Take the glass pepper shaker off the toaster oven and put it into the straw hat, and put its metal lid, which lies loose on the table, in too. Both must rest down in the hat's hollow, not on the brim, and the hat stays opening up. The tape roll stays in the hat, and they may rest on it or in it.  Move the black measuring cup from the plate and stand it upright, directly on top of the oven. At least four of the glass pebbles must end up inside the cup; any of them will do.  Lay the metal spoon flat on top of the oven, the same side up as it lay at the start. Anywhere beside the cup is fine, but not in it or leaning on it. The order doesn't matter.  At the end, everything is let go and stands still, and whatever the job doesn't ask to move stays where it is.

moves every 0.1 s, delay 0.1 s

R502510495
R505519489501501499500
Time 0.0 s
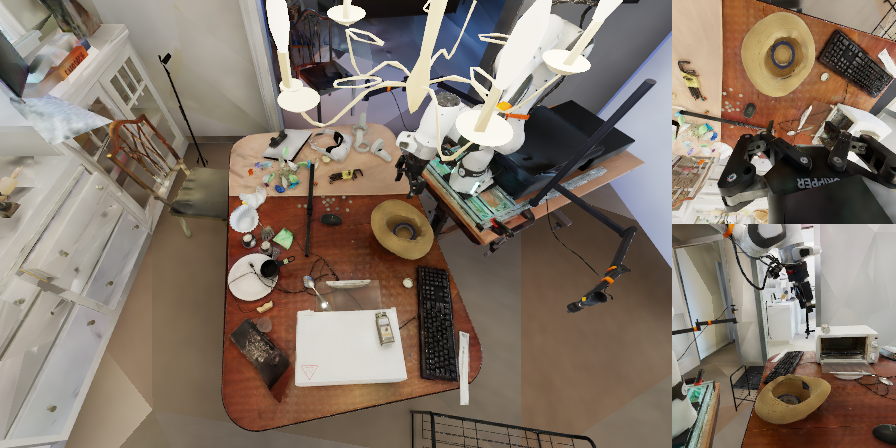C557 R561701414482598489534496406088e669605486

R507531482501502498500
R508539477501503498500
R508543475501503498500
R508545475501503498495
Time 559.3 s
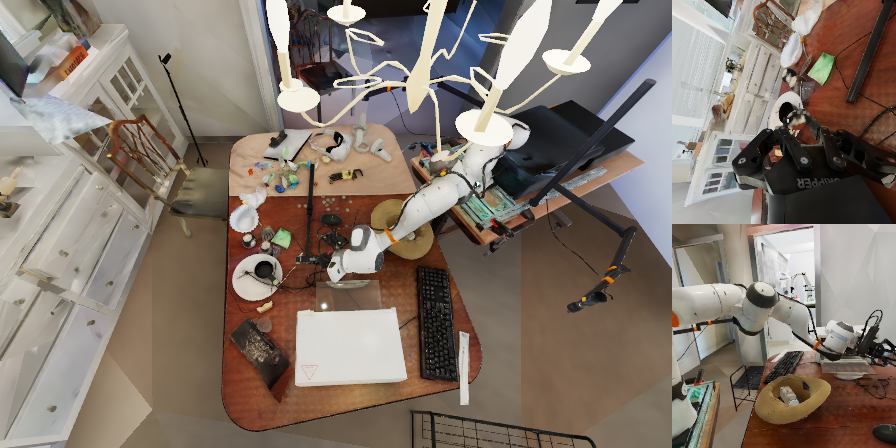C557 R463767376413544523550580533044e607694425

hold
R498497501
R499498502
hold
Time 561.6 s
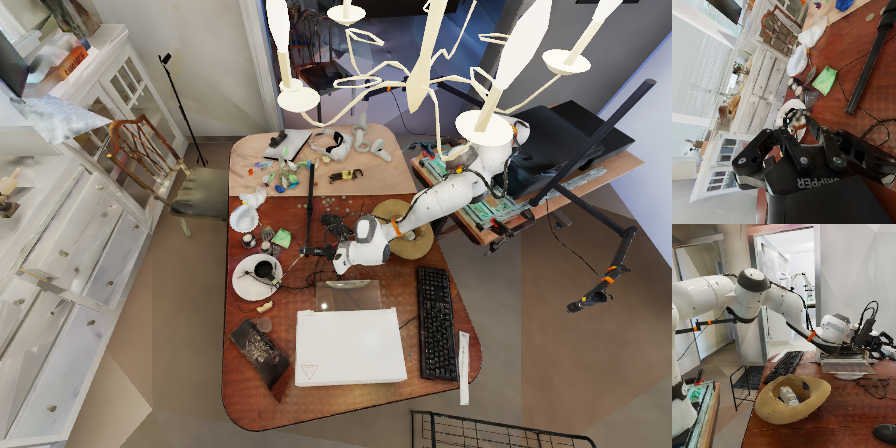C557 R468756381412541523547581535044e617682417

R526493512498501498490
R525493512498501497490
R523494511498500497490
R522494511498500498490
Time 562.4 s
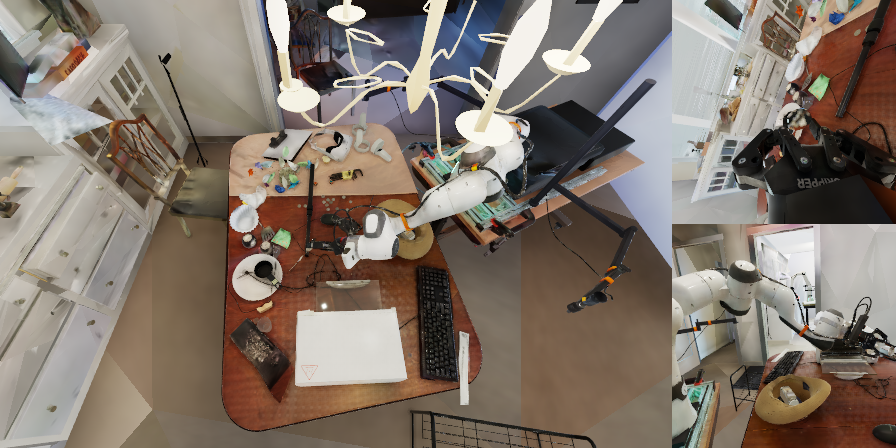C557 R475751385412541524547581535044e625674413

R519496507498500498490
R517496507497500498490
R515498506497500497490
R513499505497500497490
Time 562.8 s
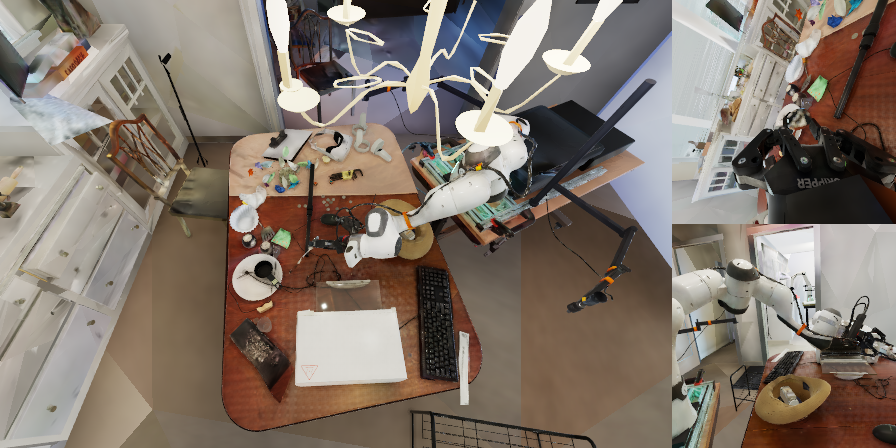C557 R477750386412541524547581535044e628673412

R512500504498499497490
R511501503498499498490
R511501502498499498490
R510501502
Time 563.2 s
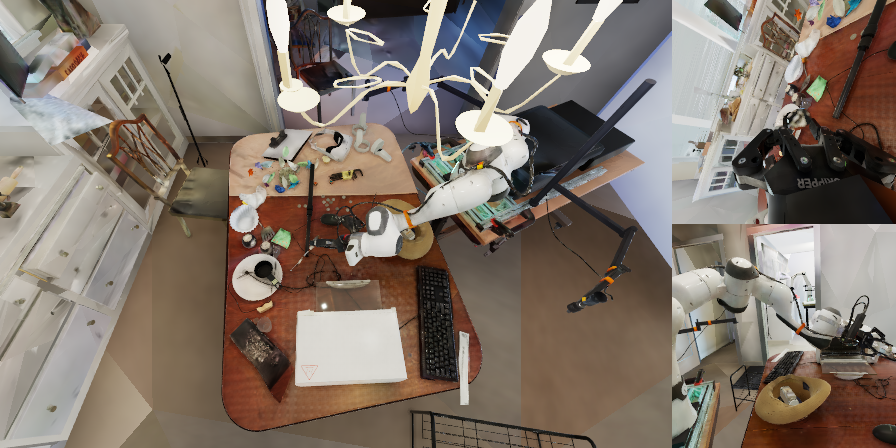C557 R478750386412541523547581535044e628671412

R507500501
R504501501
R502501500
hold
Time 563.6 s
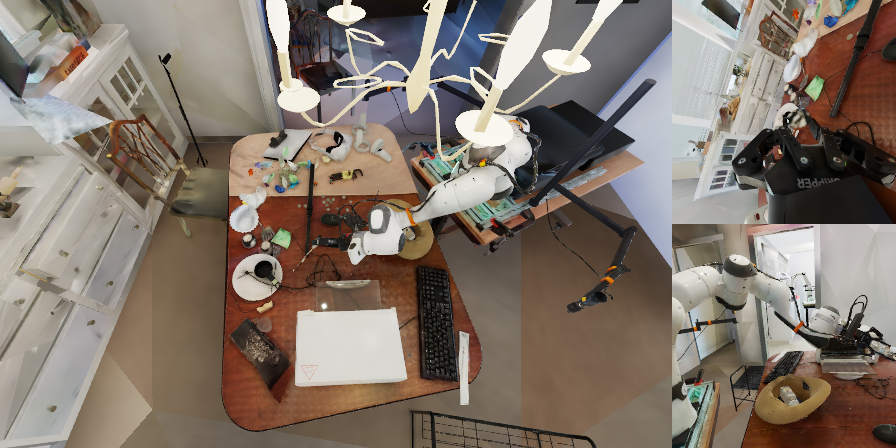C557 R481749387412543522548581534044e630669412

R499502500
R498501499
R498501500
R497500500
R497500500
R497500500
R497500499
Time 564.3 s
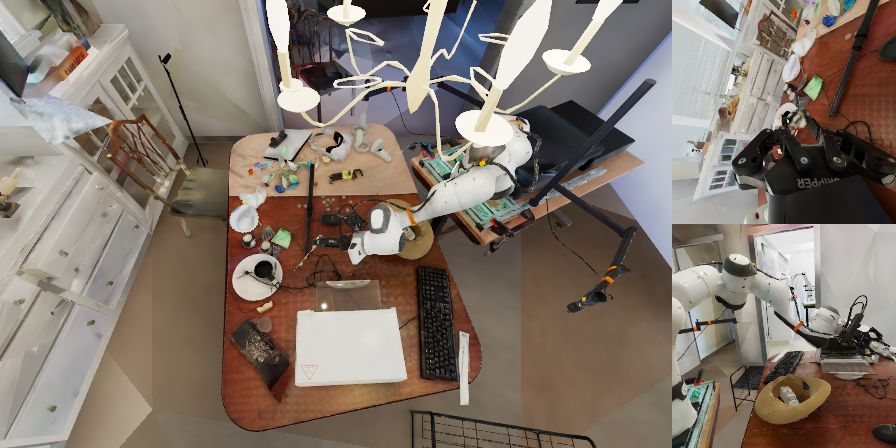C557 R481750387413543523549581533044e630669412

R498500499
R498500498
R498500498
R498500498
R498501498
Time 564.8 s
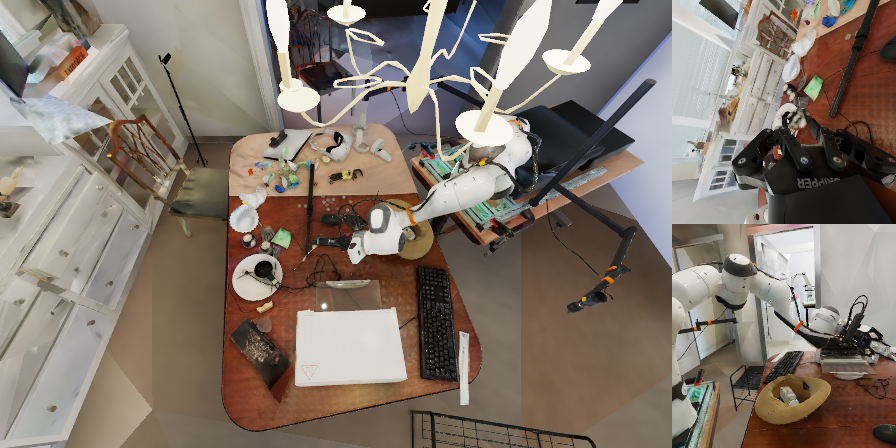C557 R481750387413543523548581533044e629669412

hold
hold
hold
hold
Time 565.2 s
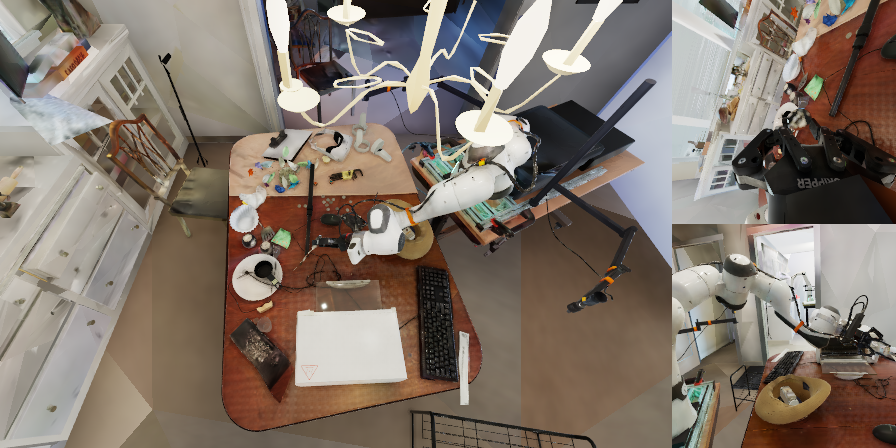C557 R480750387413543522548581533044e629668412

hold
R504496495497501499490
R508492491494503498490
R514486484488505496490
R520481480484507495490
R524477479481508494490
R527475479480508493490
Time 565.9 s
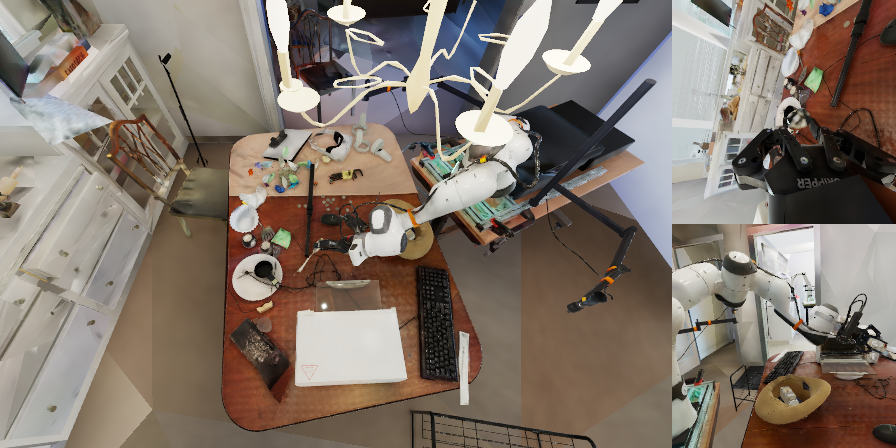C557 R482747381413546519550583525044e630666413

R529477481480509492490
R531479484480509491490
R533482485481509490490
R534484485481509490490
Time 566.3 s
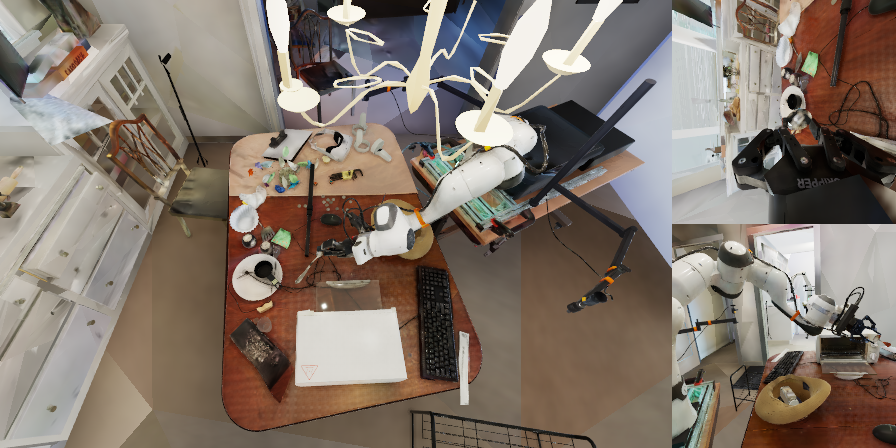C557 R487739372416553514554584506044e631657415

R535486485481509490490
R536487484481509490490
R536489484481509490490
R537490484481509490490
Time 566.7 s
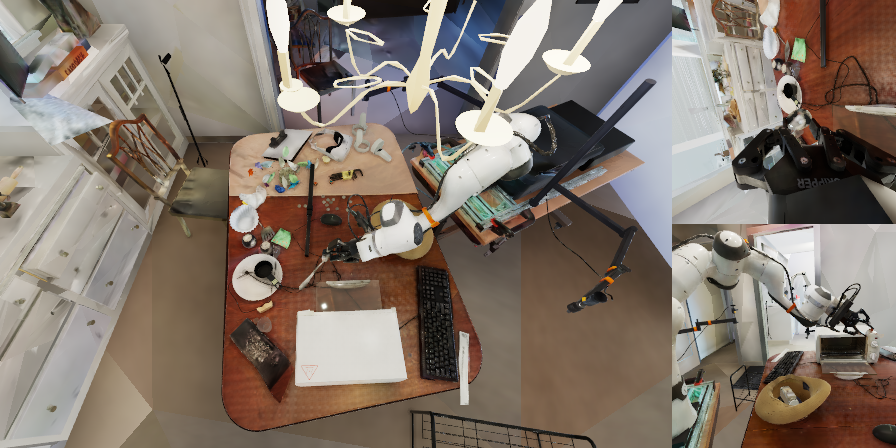C557 R493733364420560508559580487044e632650418

R538492483481509490490
R539494483481509490490
R540495481482508489490
R542496479482507489490
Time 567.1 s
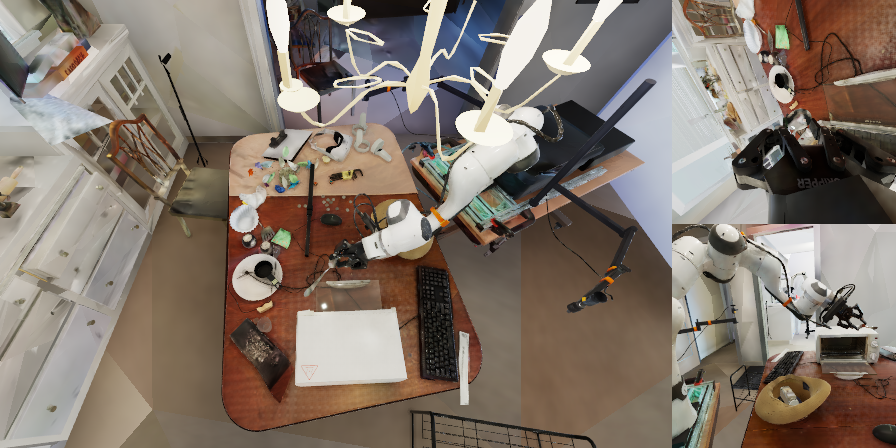C557 R500729355424565500562572469044e634645421

R544497477483504487490
R545499475484502486490
R537501484488501488490
R535503483488501488490
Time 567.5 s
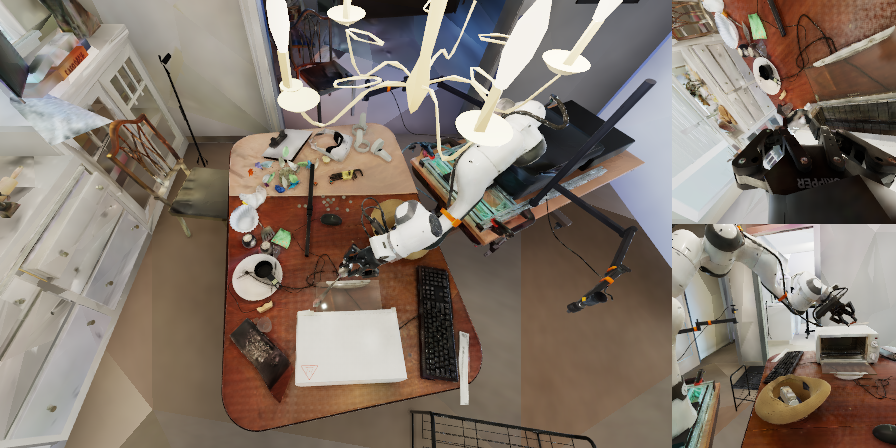C557 R510726344431572490567558455044e635640423

R536504481487500487490
R530506486490500489490
R533507483489498489490
R536508479488498489490
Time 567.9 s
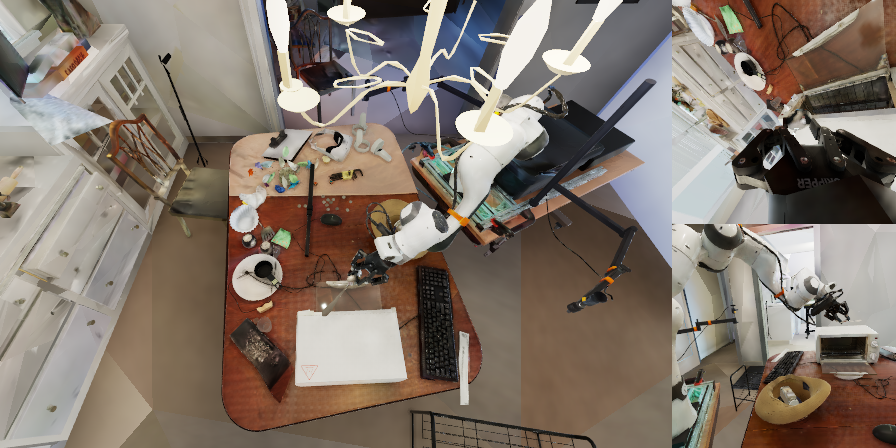C557 R516725338436575483571548449044e634638425

R531508485491498490490
R533510483490498489490
R536510480489497489490
R530510486491498491490
